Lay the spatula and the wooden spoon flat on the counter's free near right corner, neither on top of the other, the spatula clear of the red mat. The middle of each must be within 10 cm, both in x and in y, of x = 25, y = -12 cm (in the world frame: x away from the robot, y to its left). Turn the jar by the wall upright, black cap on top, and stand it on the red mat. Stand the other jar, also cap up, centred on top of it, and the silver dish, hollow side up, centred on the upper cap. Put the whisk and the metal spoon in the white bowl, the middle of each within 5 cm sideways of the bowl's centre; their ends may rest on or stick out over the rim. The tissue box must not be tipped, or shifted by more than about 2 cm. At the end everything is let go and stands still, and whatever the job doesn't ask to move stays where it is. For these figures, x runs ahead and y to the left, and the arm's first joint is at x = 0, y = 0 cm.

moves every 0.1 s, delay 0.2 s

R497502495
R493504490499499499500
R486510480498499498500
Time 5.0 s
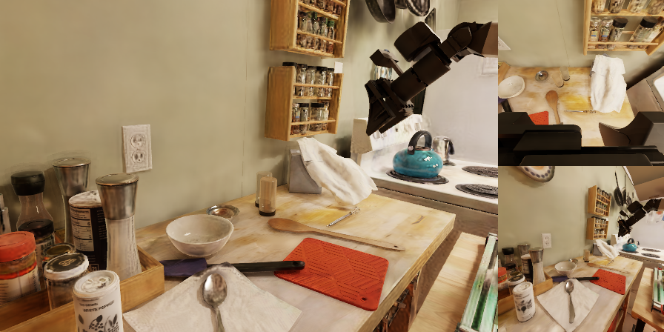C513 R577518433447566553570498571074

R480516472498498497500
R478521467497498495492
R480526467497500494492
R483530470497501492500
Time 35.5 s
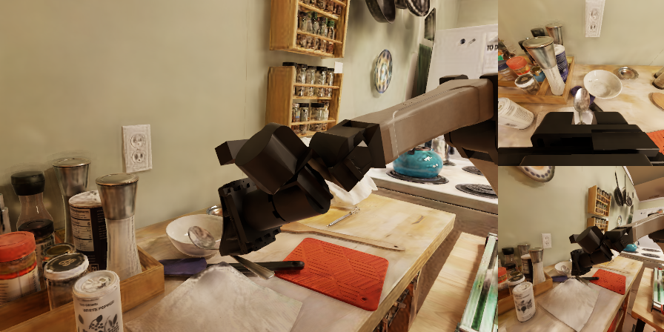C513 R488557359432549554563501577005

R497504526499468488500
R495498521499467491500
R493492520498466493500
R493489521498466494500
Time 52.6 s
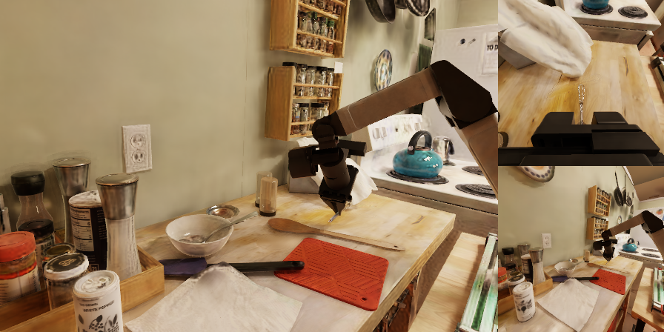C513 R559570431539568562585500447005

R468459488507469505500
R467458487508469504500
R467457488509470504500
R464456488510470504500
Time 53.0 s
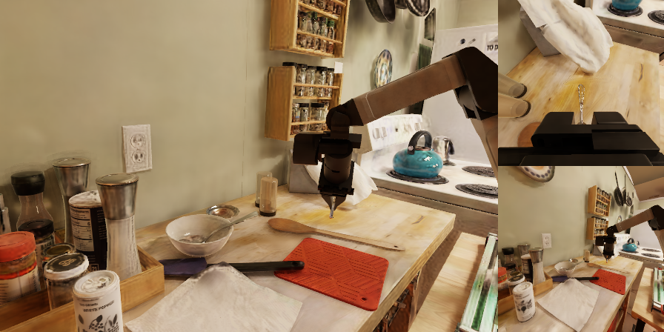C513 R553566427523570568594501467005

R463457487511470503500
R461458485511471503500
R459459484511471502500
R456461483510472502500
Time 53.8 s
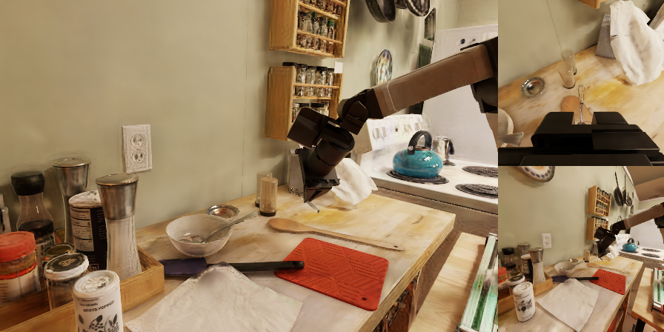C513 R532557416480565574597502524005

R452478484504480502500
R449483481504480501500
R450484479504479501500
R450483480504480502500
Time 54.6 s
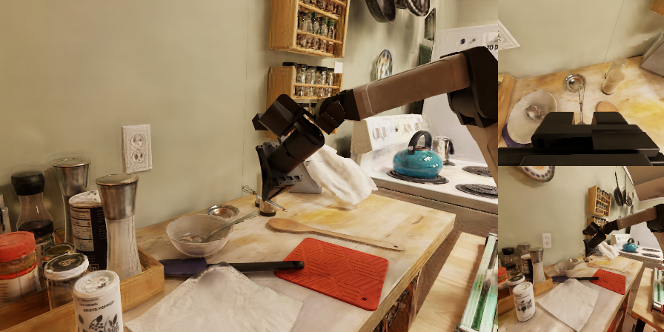C513 R506555408454563563582504557005

R450481477508479505500
R452481478508480505500
R451481478509480506500
R450481478509480507500
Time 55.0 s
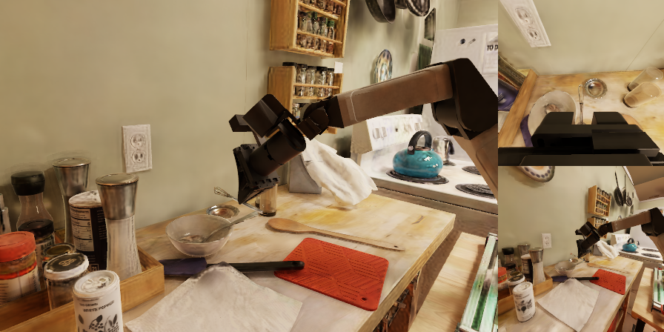C513 R492555404442560555570504571005

R454482479509482507500
R458492483508485506500
R464500487507488505500
R471503491507491504500
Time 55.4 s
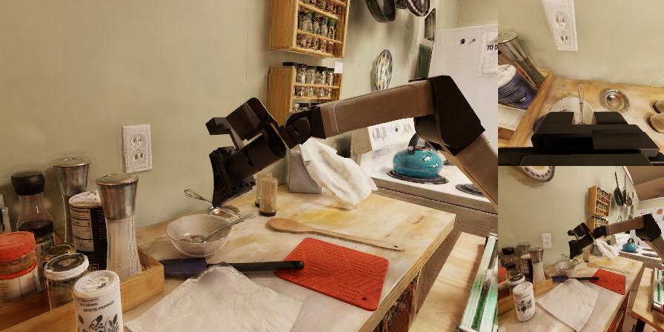C513 R479556400430555546557503582005

R478504494506494504500
R483500496505496504500
R485494498504498505500
R486491499503499505500
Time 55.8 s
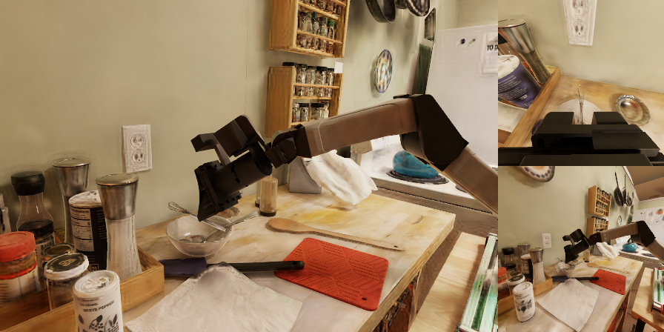C513 R472564399427553542550500587005

R488491498503499504500
R490492497503499503500
R492493497503499503500
R493495497503500502500
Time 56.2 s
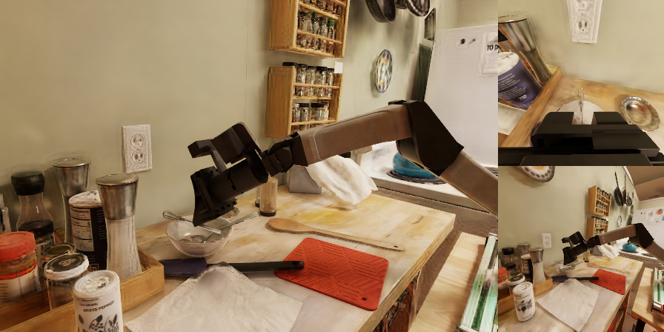C513 R470567399425552541549501587005

R494498498503500502500
R495500498503500501500
R497499498503500500500
R498498498503500499500
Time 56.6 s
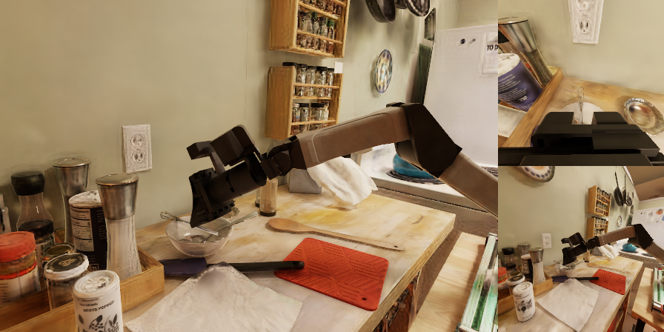C513 R468567399424550541548502588005

R499498498503500499500
R499498498503500499500
R499498498503500499500
R499498498503500499500
R500497498503500499500
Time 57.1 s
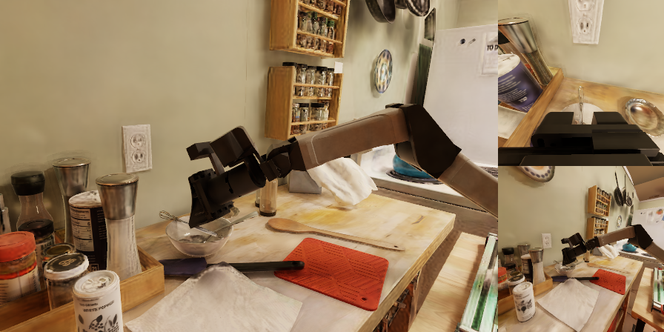C513 R468567399423549541548503588005

R500497500
R501497500
R501497499
R502497499
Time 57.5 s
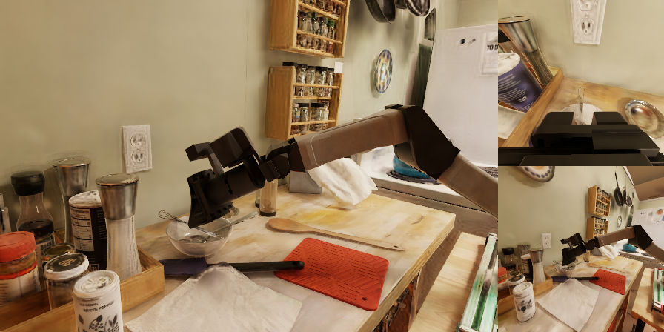C513 R467568399423549541547501588005

R502497499
R501497499
R501497499
R501497499
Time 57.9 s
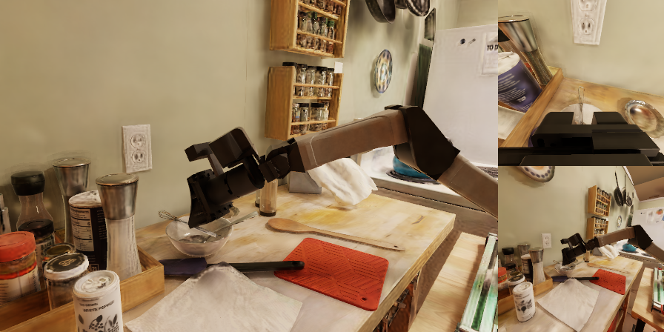C513 R468568399423549542548500588005

R500497500
R500498500
R500497500500500500524
R500498500500500500524
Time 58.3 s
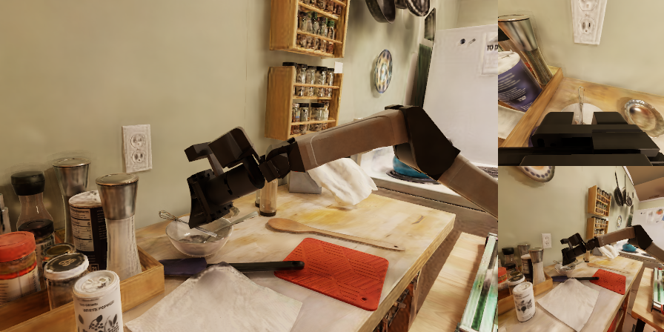C513 R468568399424549542548500588005

R500497500500500501515
R499498500
R499498500
R499498500
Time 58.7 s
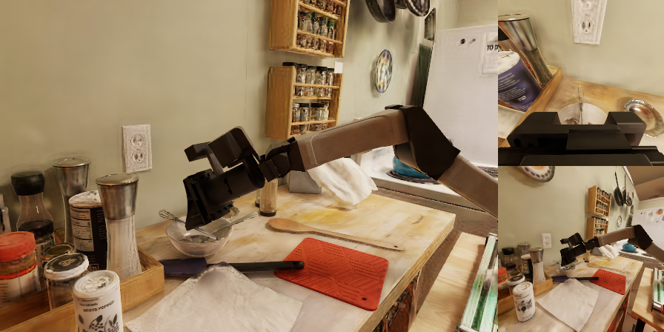C513 R468568399424550542548499588029

R499498500
R500492499
R502485499
R504471497
R507456496
R517445491500497497500
R524433487499494495500
R533441482499489491500
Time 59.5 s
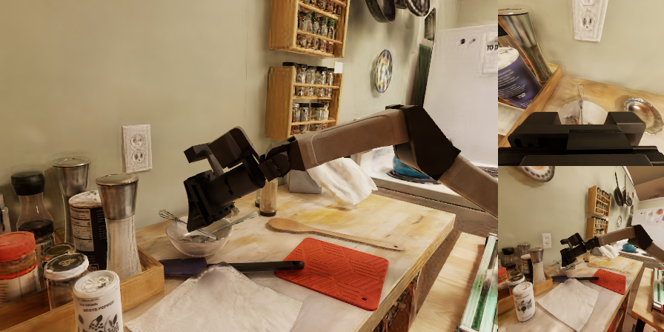C513 R470568398426552542548498588029

R539457477498485488500
R545479474497482484506
R550503471496480479506
R540514476496484482500
